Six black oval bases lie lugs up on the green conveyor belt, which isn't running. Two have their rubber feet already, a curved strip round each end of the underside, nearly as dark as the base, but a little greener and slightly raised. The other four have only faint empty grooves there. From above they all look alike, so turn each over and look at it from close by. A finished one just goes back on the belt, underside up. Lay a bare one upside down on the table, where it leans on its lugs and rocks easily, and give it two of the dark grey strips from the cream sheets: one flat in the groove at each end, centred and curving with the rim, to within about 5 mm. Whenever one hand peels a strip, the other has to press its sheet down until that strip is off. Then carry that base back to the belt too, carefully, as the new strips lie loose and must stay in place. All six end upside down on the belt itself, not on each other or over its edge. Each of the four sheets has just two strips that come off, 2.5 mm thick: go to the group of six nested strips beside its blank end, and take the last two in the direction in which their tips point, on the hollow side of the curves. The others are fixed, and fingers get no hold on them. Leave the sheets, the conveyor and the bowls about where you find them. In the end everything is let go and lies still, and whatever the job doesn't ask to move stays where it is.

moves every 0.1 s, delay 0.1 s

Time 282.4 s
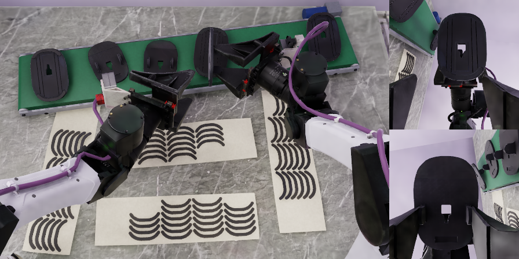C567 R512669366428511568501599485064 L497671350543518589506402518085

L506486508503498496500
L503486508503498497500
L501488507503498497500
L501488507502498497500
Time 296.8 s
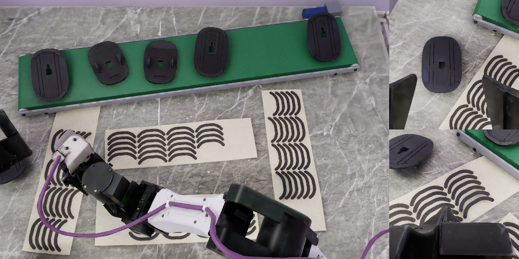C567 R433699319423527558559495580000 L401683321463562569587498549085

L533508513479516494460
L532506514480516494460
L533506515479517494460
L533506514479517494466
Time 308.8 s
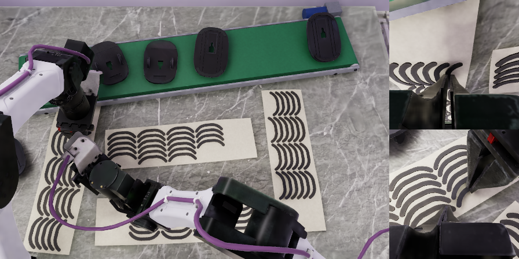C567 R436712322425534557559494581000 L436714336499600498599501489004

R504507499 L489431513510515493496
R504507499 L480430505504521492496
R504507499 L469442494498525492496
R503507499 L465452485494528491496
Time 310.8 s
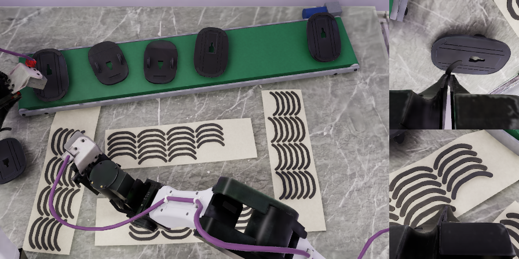C567 R436712322425534557559494581000 L393702335515596475560471425004

R504507499 L494510495499511496496
R504507499 L497506495499508496496
R503507499 L500505495499506496496
R503507499 L501503495499504497496
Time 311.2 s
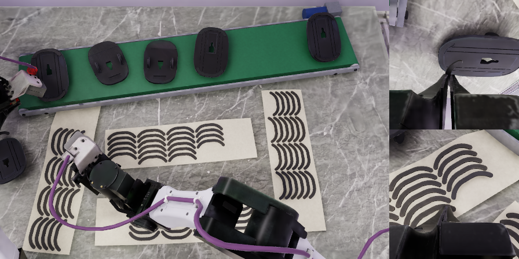C567 R436712322425534557559494581000 L390706335514595473553470421004

R503507499 L502503495499504497496
R504507499 L503504494499503497496
R504507499 L503503494499503497496
R503507499 L503502494499503497496
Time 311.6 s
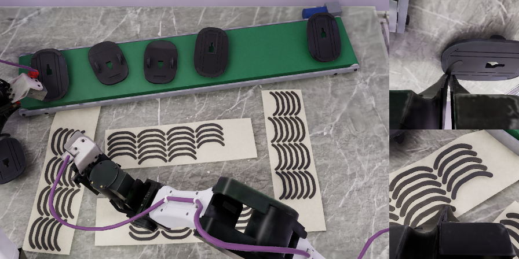C567 R436712322425534557559494581000 L390709335514595473552470420004

R504507499 L503501495499503497496
R504507499 L503499495499503497496
R503507499 L504497494499502497496
R503507499 L504495494499502497496
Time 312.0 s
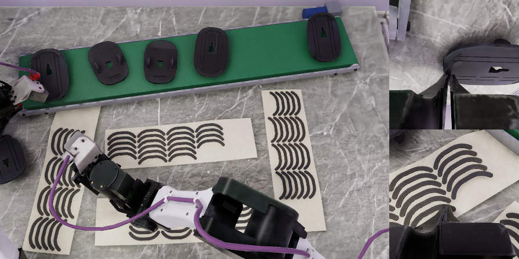C567 R436712322425534557559494581000 L389711335514595473552470420004

R504507499 L504494494499502497496
R503507499 L504493494499502497496
R504507499 L504493494499502497496
R504507499 L504493494499502497496
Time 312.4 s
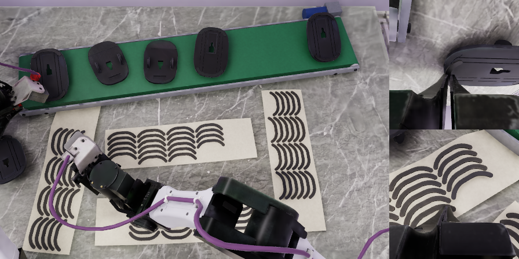C567 R436712322425534557559494581000 L389712335514595473552470420004

R504507499 L504493494499501497496
R504507499 L504493496
R504507499 L503493497
R504507499 L503494499
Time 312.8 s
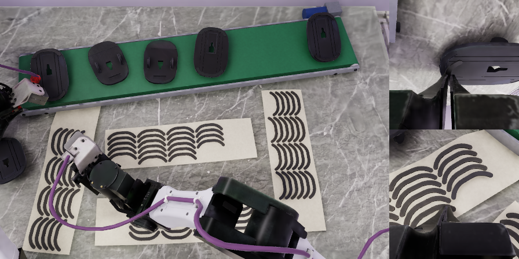C567 R436712322425534557559494581000 L390712334515594471550467420004

R503507499 L502494501
R503507499 L501495502
R504507499 L501495502
R504507499 L500497502
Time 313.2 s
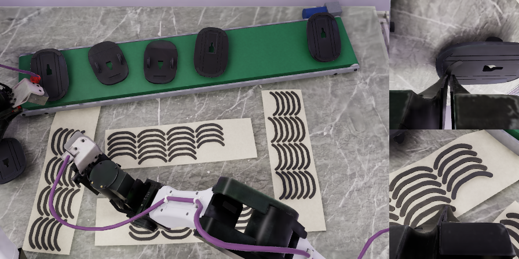C567 R436712322425534557559494581000 L390711333516594471550466420004

R504507499 L500499502
R503507499
R504507499
R503507499
R503507499
R504507499
R504507499
R504507499
R504507499 L499502502
R503507499 L499503503501501500496
R503507499 L498505505
R503507499 L497507507502502500496
R504507499 L497509507
R504507499 L497511507
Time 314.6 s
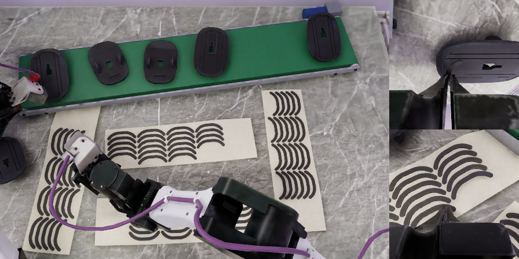C567 R436712322425534557559494581000 L390710334516595472550468419004

R503507499 L498513506
R503507499 L499515504499502499496
R503507499 L499515502
R503507499 L499515501
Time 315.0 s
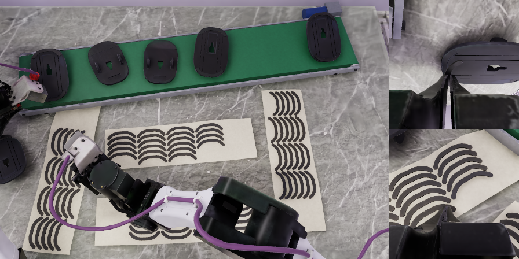C567 R436712322425534557559494581000 L390710335516595474550469419004

R503507499 L499514501
R504507499 L499512502
R504507499 L499511502
R504507499 L500511501
R504507500 L499511502
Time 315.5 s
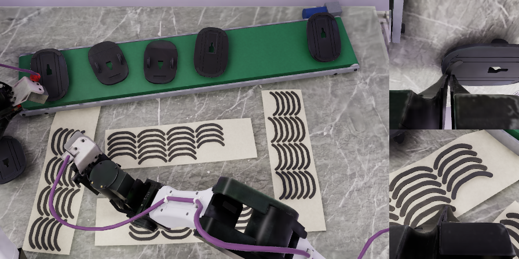C567 R436712322425534557559494581000 L390711335516595473549469419004

R504507499 L499510502
R503507499 L499506502
R503507499 L499501502
R504507499 L499501502
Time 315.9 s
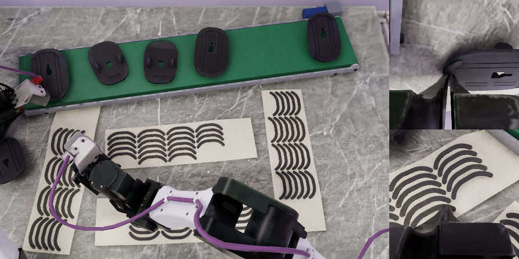C567 R436712322425534557559494581000 L390714335517594471548467419004

R504507500 L500501502
R503507499 L499501502
R503507499 L499501503
R503507499 L499501503
R504507499 L499501503
R504507499 L499501502
R503507499 L500501502
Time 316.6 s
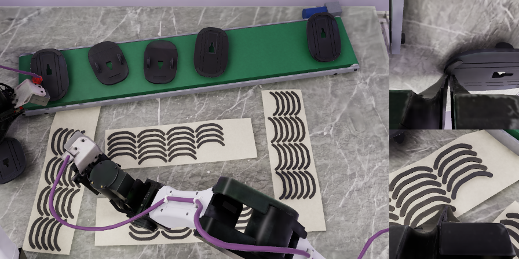C567 R436712322425534557559494581000 L390714335517594471548467419004

R503507499 L500501502
R503507499 L500501502
R504507499
R503507499
R503507499
R503507499
R503507499 L500500501501500500514
R504507499 L500500500501500500508
R503507499 L500500500500500500507
R504507499 L501499496
R503507499 L501499497
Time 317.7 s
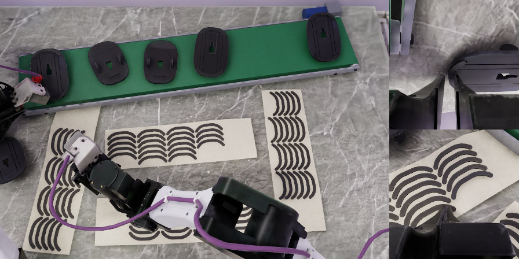C567 R436712322425534557559494581000 L390714336516595473548469418013

R503507499 L501499497
R503507499 L501499497
R504507499 L501499497
R503507499 L501499497
R503507499 L501499497
R503507499 L501499497
R503507499 L501499497
R504507499 L501499497
R504507499 L501499497
R503507499 L500499497
R503507499 L500499497
R504507499 L501499498
R503507499
R504507499
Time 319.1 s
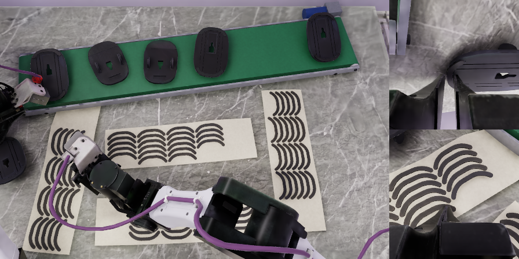C567 R436712322425534557559494581000 L390714336516595472548468418013

R504507499
R503507499
R504507499
R503507499 L499499500
R503507499 L499498501501500501500
R503507499 L499493502503500501500
R503507499 L498488503504500502500
R503507499 L497478505508500503507
R504507499 L497467507511500505507
R503507499 L501454509514498506506
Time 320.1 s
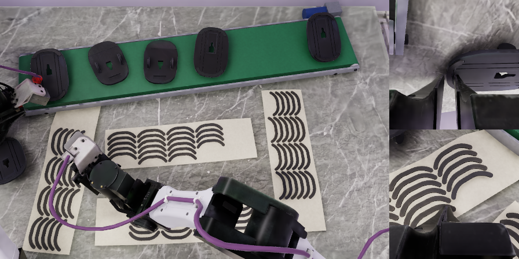C567 R436712322425534557559494581000 L390714336516595472548468418016

R503507499 L505446510516495507500
R503507499 L514450507513489508500
R504507499 L525457505510483508500
R504507499 L537469502506477507494
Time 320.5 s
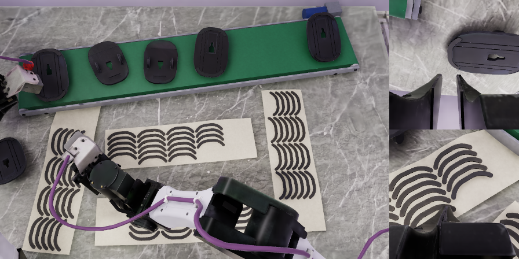C567 R436712322425534557559494581000 L391701338512598485552481417020

R503507499 L543476500505473507494
R503507499 L545481498504469507495
R503507499 L545484498504466507500
R503507499 L544487501505465507500
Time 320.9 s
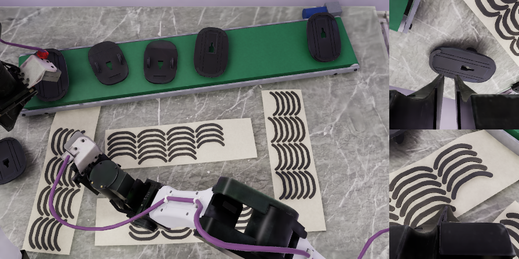C567 R436712322425534557559494581000 L403696338510599488569485429014

R504507499 L543490502506464508500
R504507499 L543493503507464508500
R503507499 L543495504508464509500
R503507499 L541499506508465509500
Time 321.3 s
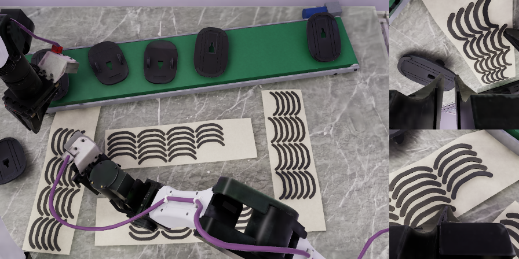C567 R436712322425534557559494581000 L418696336507599489586488451014

R503507499 L538503507509466509500
R503507499 L531509508509470507500
R503507499 L525515509510474506500
R504507499 L515518511511481505500
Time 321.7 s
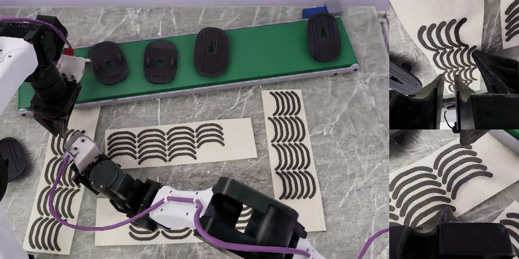C567 R436712322425534557559494581000 L430699334504599489597494475014

R504507499 L508520514511486504500
R503507499 L504513515511491504500
R504507499 L501512515511494503500
R503507499 L501512514510496503500
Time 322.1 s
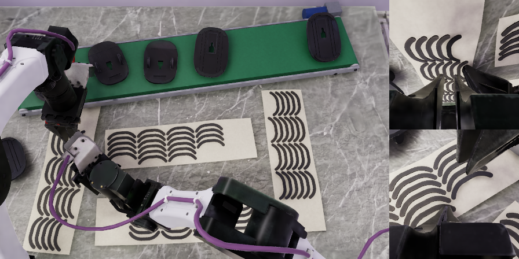C567 R436712322425534557559494581000 L432705334502600492599496486014

R503507499 L500511511508497503500
R503507499 L500510511508497503500
R503507499 L500509511508498503500
R503507499 L500511509507498503500
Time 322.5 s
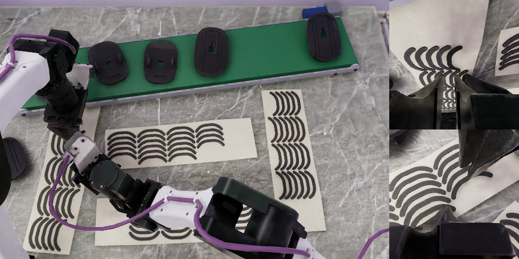C567 R436712322425534557559494581000 L432708335502600494599497488014

R503507499 L500508509506498503500
R503507499 L500508509506498503500
R504507499 L500510509505498503500
R503507499 L500510507505498503500
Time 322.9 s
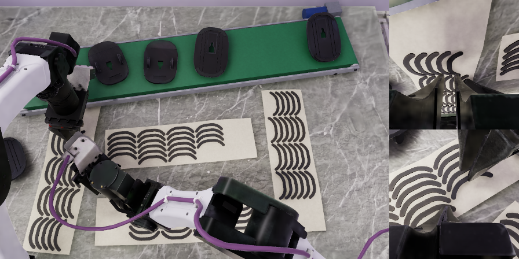C567 R436712322425534557559494581000 L432710336503600496599497488014

R504507499 L500510507504498503500
R503507499 L500509506504498503500
R503507499 L500507507504498503500
R504507499 L500506506505498503500
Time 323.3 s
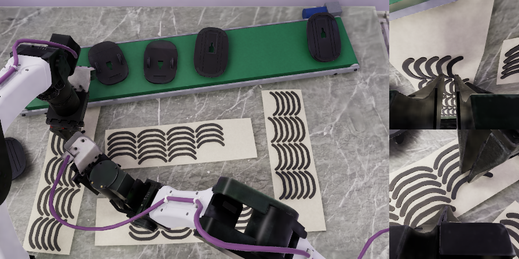C567 R436712322425534557559494581000 L432711336503600496599497488014

R503507499 L500505506504498503500
R504507499 L500505506504498503500
R503507499 L500504506504499503500
R503507499 L500503505504499502500
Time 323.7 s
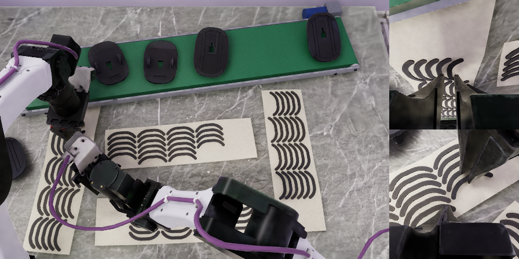C567 R436712322425534557559494581000 L432712336502600497599498489014

R503507499 L500502504503499502500
R503507499 L499500503
R503507499 L499498503
R504507499 L500498501
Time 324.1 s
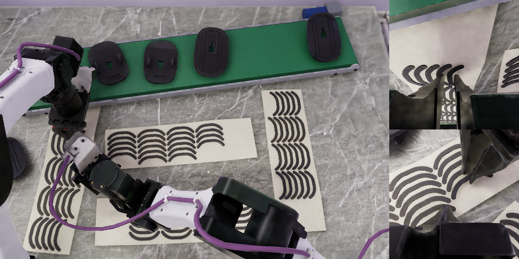C567 R436712322425534557559494581000 L432713337500600499599500489014

R503507499 L500498500
R503507499 L500498499
R503507499 L500498499
R504507499 L500498499
R503507499 L500498500
R503507499 L500498500
R503507499 L500498500
R504507499 L500498500
R503507499 L500498500
R503507499 L500498500
R504507499 L500498500
R503507499 L500498500
R503507499 L500498500
R503507499 L501498500
R503507499 L500498500
R504507499
R503507499
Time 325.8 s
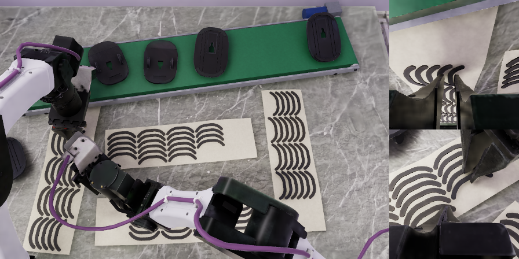C567 R436712322425534557559494581000 L432713337500600500599500490014

R503507499
R504507499
R504507499 L501500500500501499500
R503507499 L502501501
R503507499 L502503500499501498500
R504507499 L503505500499501498500
R504507499 L503507499498501498500
R503507499 L503510498497501498500
R504507499 L502511497496501498500
R503507499 L502512496496501498500
R504507499 L502511496496501498500
R504507499 L502511496496502499500
R503507499 L502511496496501499500
R504507499 L501512496496501499500
R503507499 L501512497496501499500
R504507499 L501511497496501499500
R504507499 L501509497497501499500
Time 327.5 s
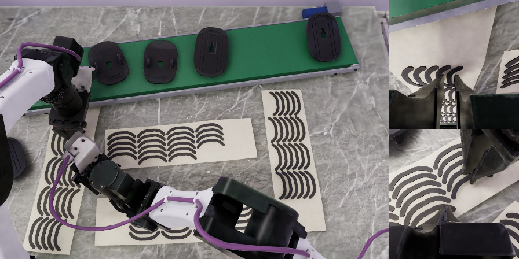C567 R436712322425534557559494581000 L433714337501600499599499489014

R503507499 L501504499
R503507499
R503507499
R504507499 L500502500
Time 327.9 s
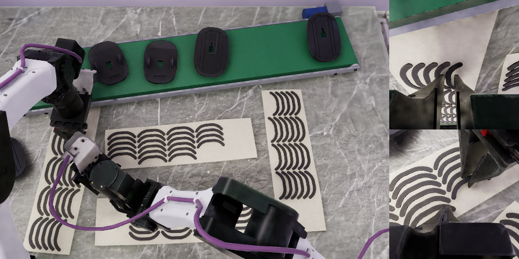C567 R436712322425534557559494581000 L433716337501600497599499489014

R503507499
R503507499 L501502500500500499495
R503507499 L500502500500500499495
R503507499 L500502500500500500487
R503507499 L500502500500500500491
R503507499
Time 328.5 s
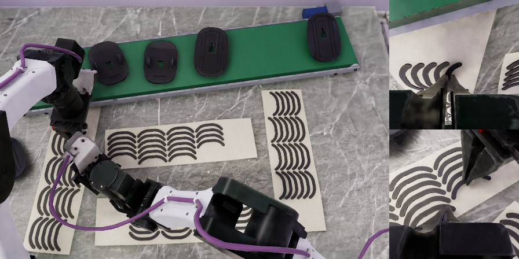C567 R436712322425534557559494581000 L433716337501600497599498488004

R503507499 L500502500
R503507499 L500502500
R503507499
R503507499
R503507499
R503507499
R503507499
R503507499
R503507499
R503507499
R503507499 L500500501
R503507499 L500498501
R503507499 L500493503503500500496
R503507499 L501488504505500500496
R503507499 L501482506507500499496
R503507499 L501476508509499499496
R503507499 L501467510511499499496
R503507499 L501459512513498499496
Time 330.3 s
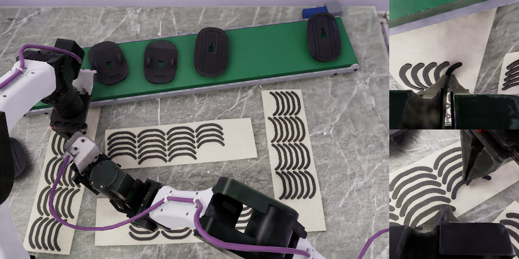C567 R436712322425534557559494581000 L433715337502600498599498488004

R503507499 L502451513513493499496
R503507499 L502447514512488499496
R503503499 L500449510507481500496
R503499500499500499500 L497450505503475501496
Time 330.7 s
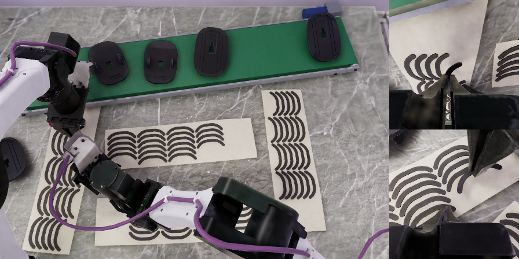C567 R436712322425534557559494581000 L434709339503600504600498492004

R501488500500500501500 L492454497500471502496
R500477501501500503500 L487457490499468503496
R500462502502501506500 L482460486498467504496
R499448504502501509500 L480460485498467504496
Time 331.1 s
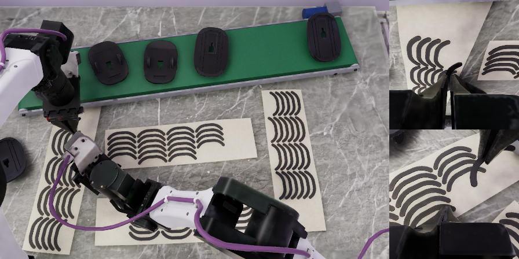C567 R436712322425534557559494581000 L433702338502600502599498515004

R504436509500502514500 L479460486499467505496
R506425514498503519500 L479461486500468505496
R500426513499503521500 L484466490501476505496
R488425509501501523500 L489470495503485505496
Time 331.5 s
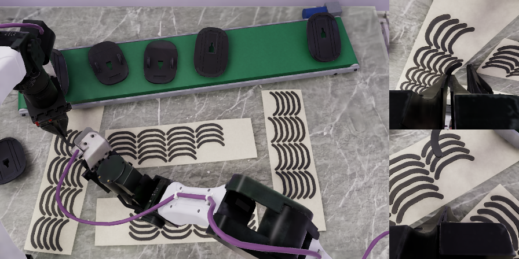C567 R444712324430542558562495578000 L428698334501600495590501543004

R476425502504498524500 L493474498504491505496
R472425499506497523500 L495475501505495504496
R472426498506497523500 L495475501505496504496
R472426497507496523500 L494476502505497504496
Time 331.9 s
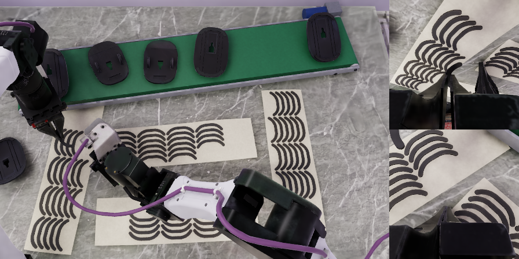C567 R447712326432543559565497576000 L427697333501600493586503550004

R473428499507497522500 L495478502505498504496
R476434500507497520500 L496485500504498503496
R490439508502500522500 L493492495499492502496
R505448516497503522500 L491497491496486501496
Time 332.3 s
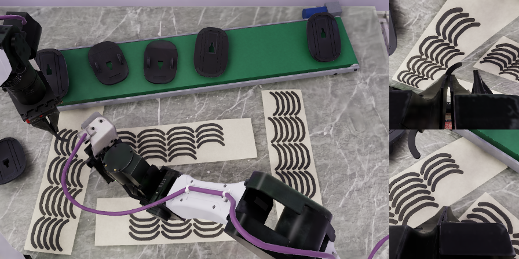C567 R444701326427535558563503577000 L426690334498600499585502553004

R514461520494505519500 L491499491495485501496
R527472524490507517500 L488498490495481500496
R534482527487508517500 L488497489496479500496
R530491520488506514500 L490497490497482500496
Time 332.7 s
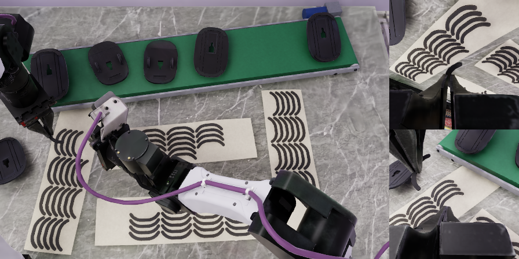C567 R447687329424524560564519574000 L423689331497600494576506565004

R531489520487506515540 L490497489496480500496
R532485519486506517540 L490499486494479500496
R527488514489505514540 L492502487494482500496
R531485518488506516540 L491502485494480500496
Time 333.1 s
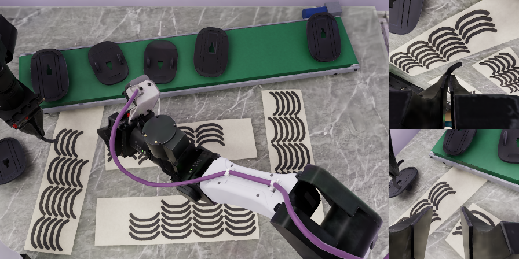C567 R456683334425523562565538566040 L419687329497600492562508578004

R533485518487506518540 L490502484493478500496
R527492513489505514531 L492504485494482499496
R532491516488506515508 L491505482492480499496
R533488515486506517500 L491507481492479499496
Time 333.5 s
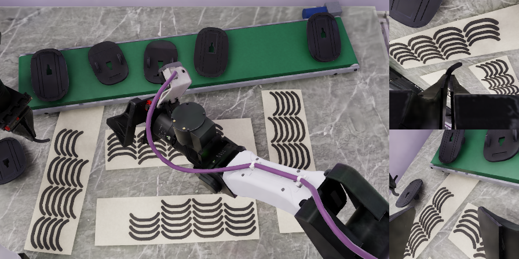C567 R465679338426520564563553557082 L416685327498599490547510588004

R527492511489505514500 L494506483492483499496
R532490513488506516500 L493506482492481499496
R534489513487507517500 L492506482492478498496
R541491513484507519500 L490507479491474498496
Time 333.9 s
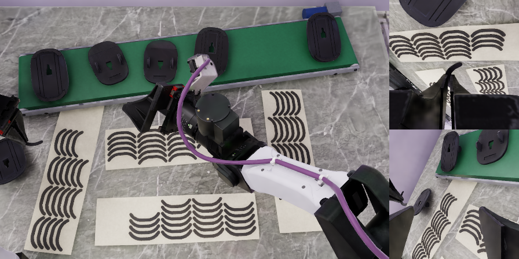C567 R474674342427518566557570544085 L412685323500599485528514595004

R545489515482508520500 L488508478491472498496
R545488514482508521500 L490509478491472498496
R543490510482508522500 L492510478491472497496
R543493506481507521500 L493512479491471497496
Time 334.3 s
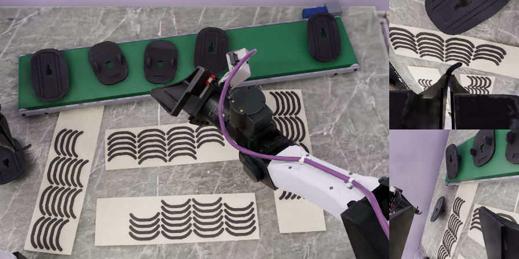C567 R488670346431516570545586525085 L406686318503598480501519598004

R543494505481507521500 L493513479491471497496
R544496504481507521500 L493517480491471496496
R542499503481507520500 L494519481492472496496
R530503502486505515500 L498517486494479496496
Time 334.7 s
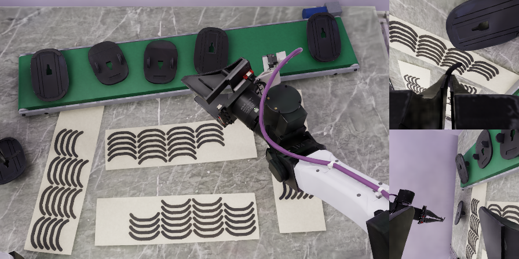C567 R501666347434515574527596505085 L401688313507597476474525593004

R525506501488504513500 L500519490495483496496
R522507500489503512500 L500521494497486497496
R522509500490503510500 L501522494497487497496
R520506502493504508500 L502523495498490497496
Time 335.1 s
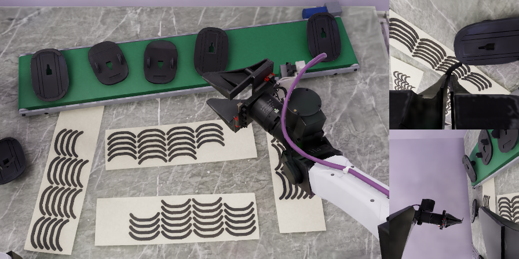C567 R509666347435516575513599491085 L399692310512596473458529586004

R513505501496502506500 L503521498499494497496
R509506501498501504500 L504520499499497496496
R509507502499502503500 L504518499499498496496
R509507502 L505518498499498496496
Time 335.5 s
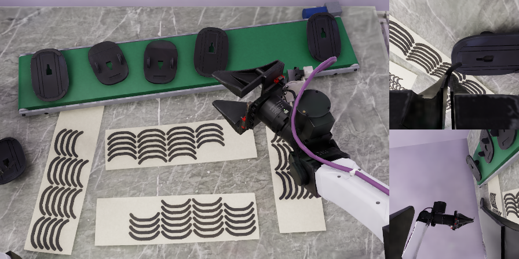C567 R512665347436516575507599485085 L398696309513596473453529583004

R508508502 L506519497498498495496
R507507502 L506520497498498495496
R507506503 L506517498498499495496
R507506503 L506515497498499495496
